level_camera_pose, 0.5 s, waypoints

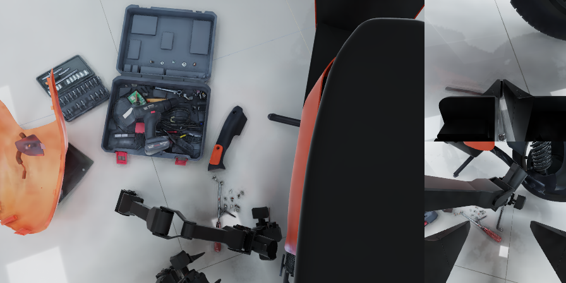R -8 944 -220, 64 65 41, 53 1 -85, 86. L 236 1176 -131, 68 72 12, 15 3 -99, 3. Camera 1217, 0 98 18, 100 0 0
R498736195564565541553501415086 L559794217568572512515503401003

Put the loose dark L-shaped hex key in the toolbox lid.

L542776243564577509512501401000
